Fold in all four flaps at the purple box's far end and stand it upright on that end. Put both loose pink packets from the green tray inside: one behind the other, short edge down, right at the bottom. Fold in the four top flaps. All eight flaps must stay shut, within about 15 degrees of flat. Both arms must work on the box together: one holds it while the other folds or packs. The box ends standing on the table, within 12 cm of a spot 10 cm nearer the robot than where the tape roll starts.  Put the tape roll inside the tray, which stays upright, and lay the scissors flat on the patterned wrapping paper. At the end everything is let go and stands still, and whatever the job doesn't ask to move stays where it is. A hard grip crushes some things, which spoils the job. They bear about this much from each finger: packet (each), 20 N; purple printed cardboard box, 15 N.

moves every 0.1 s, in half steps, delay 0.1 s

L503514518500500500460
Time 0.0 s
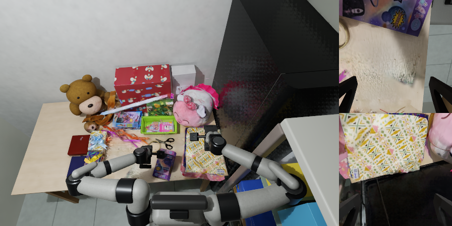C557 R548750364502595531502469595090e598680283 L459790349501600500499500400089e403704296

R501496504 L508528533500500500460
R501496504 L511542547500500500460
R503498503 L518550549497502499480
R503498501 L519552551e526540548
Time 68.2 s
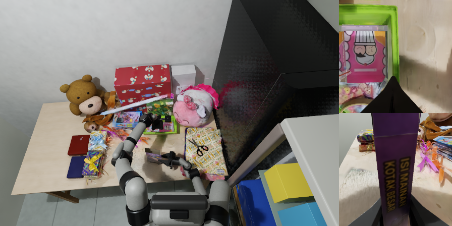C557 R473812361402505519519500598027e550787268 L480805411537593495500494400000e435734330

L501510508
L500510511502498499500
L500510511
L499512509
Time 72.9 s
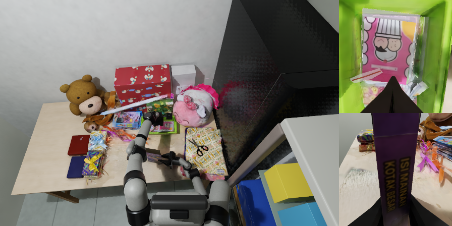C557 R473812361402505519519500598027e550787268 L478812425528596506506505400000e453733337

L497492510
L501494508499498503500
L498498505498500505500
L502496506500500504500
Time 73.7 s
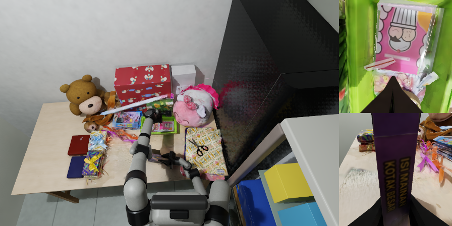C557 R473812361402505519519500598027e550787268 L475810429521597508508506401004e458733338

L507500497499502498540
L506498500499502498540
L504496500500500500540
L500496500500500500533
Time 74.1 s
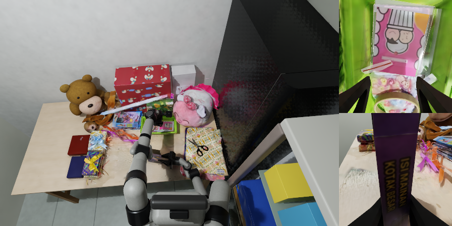C557 R473812361402505519519500598027e550787268 L476811428522597507507505400057e458733338

L503496501502500499516
L498494505502500499506
L496496506
hold
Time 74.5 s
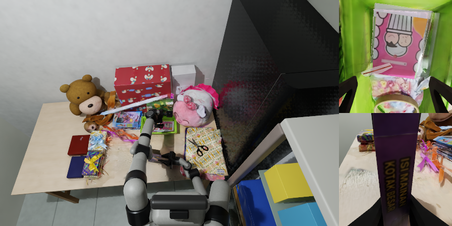C557 R473812361402505519519500598027e550787268 L477810429522597507507506400088e458733338

L503504497
L501502497
hold
hold
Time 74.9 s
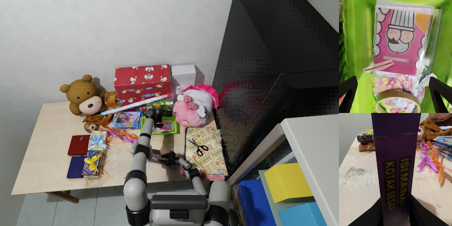C557 R473812361402505519519500598027e550787268 L476810429521597507507506400089e458733338

hold
hold
L499510498502502499495
L501518497504502500495
L499534496507506502495
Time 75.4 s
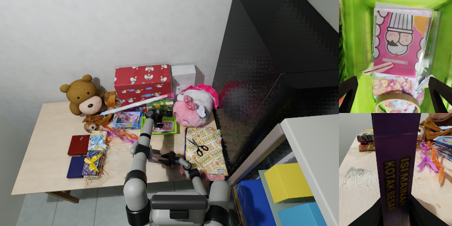C557 R473812361402505519519500598027e550787268 L477811428522597508506506400086e458733338

L495542498509506501500
L494548496511508500500
L499546496511508502500
L494528500507504502500
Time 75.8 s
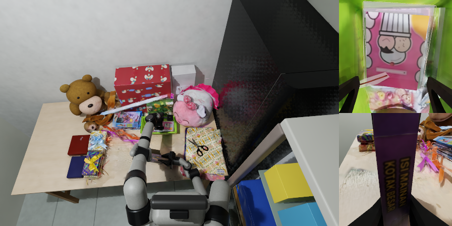C557 R473812361402505519519500598027e550787268 L478818428523597512500512401083e457737336

L496510500
L498496511507500502500
L500490523513500501500
L499492515509498501500
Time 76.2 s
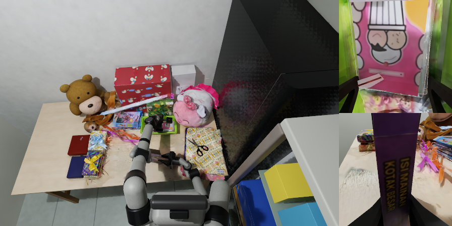C557 R473812361402505519519500598027e550787268 L476822427522597514498514401083e457740336

L502500499500500500500
L500512496500500500500
L496516501504498500500
L497516499
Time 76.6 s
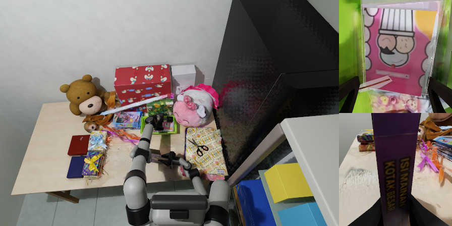C557 R473812361402505519519500598027e550787268 L478820429523596517499518402083e457740336

L497512491496500501500
L497508486492500501500
L496510482492500501500
L497510486494500502500
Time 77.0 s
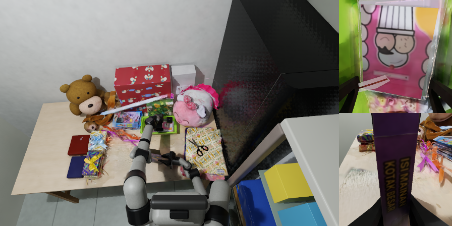C557 R473812361402505519519500598027e550787268 L477822428522596517499518402083e457740335

L498508488494500500500
L494508485490498502500
L494510483490498502500
L498510484490500502500e499506496
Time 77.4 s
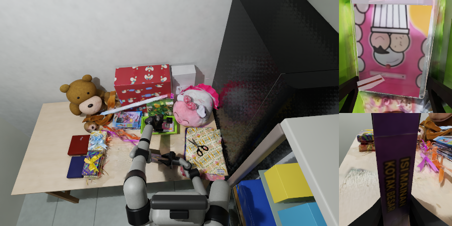C557 R473812361402505519519500598027e550787268 L477822427523596514499514401083e457740336

L497508486494500500500
L500510489
L500508494498498501495
L495506498498498501495
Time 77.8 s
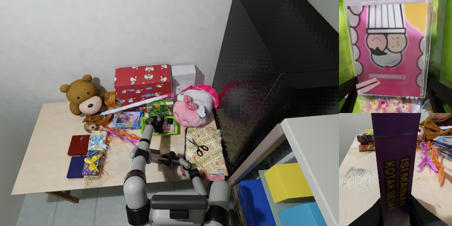C557 R473812361402505519519500598027e550787268 L478823425522597510497511401083e456741335

L495506498498498501494
L496508495499500503494
L500506496498500501494
L499504498500498500494
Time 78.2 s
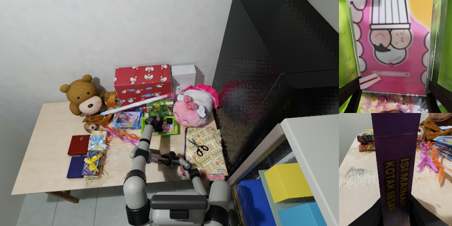C557 R473812361402505519519500598027e550787268 L477823425522597510498511401073e457740335

L499504498500498500494
L501502497500500500495
L500502500499500498495
L500502500500500500507
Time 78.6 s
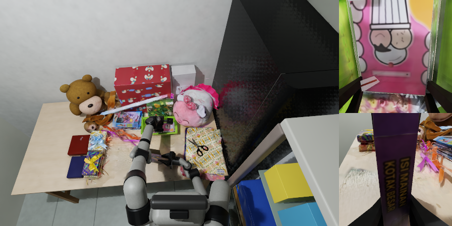C557 R473812361402505519519500598027e550787268 L477823425522597510499511401071e457740335

L497504497
hold
L496500500
L494500502
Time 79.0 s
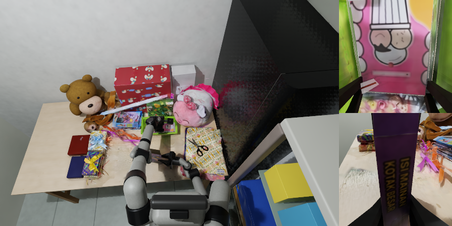C557 R473812361402505519519500598027e550787268 L478823425522597510498511401071e457740335

L494500502
hold
hold
hold
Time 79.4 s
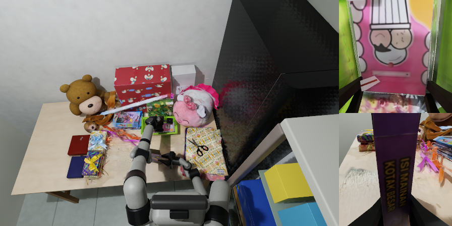C557 R473812361402505519519500598027e550787268 L477823425522597510499511401071e457740335

hold
L498482501496500500500
L494462502491500499500
L493436503487500499500
L493414509487500499500
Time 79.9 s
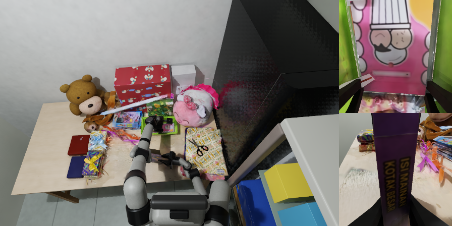C557 R473812361402505519519500598027e550787268 L477822423522597504498505400071e457738336

L494420517
L497438516
L495454508
L490454508e466490494
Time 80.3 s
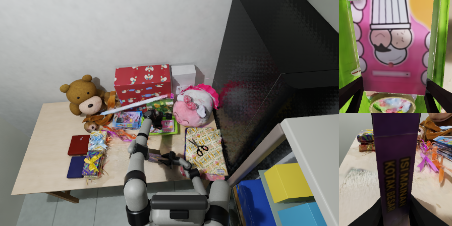C557 R473812361402505519519500598027e550787268 L476811423523597498498499400071e454731337

L488446509e455494489
L500440504
L494446489
L491440486
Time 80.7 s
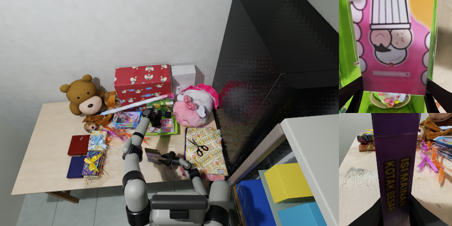C557 R473812361402505519519500598027e550787268 L475804422523597499499499400071e447730336

L494454496
L496472506
L503486503
L508486504
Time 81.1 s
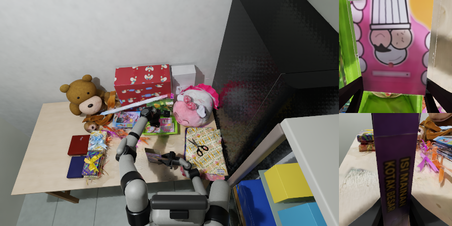C557 R473812361402505519519500598027e550787268 L473798421522598500499500400071e441729334

L508488504
L508488504
L507490502
L505490502
L503492503
L501496502
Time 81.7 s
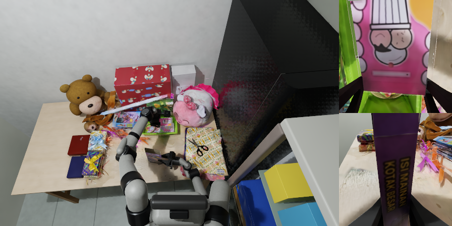C557 R473812361402505519519500598027e550787268 L474798420522597500499500400071e441728334

hold
hold
L501512504
L503522507
L503544509
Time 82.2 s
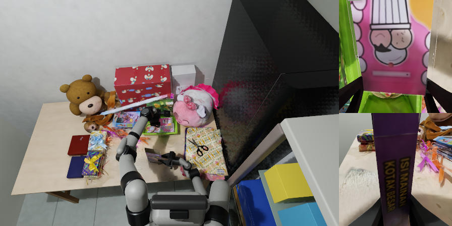C557 R473812361402505519519500598027e550787268 L473798421522597500499500400071e442728334

L511556513498500501500
L514568510
L518570504500500500500
L522546501
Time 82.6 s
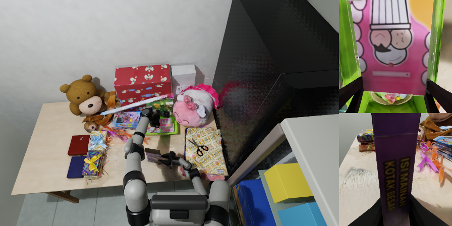C557 R473812361402505519519500598027e550787268 L472807424521598500501499400071e451730337

L518540496504502499500
L507540497506502500500
L503542497507502502500
L503536497
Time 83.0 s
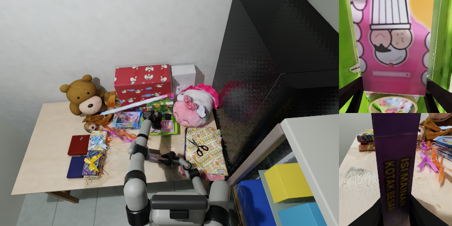C557 R473812361402505519519500598027e550787268 L474814424522598502501502400071e455733337

L506526500506502500500
L511522500
L506520498
L500514500
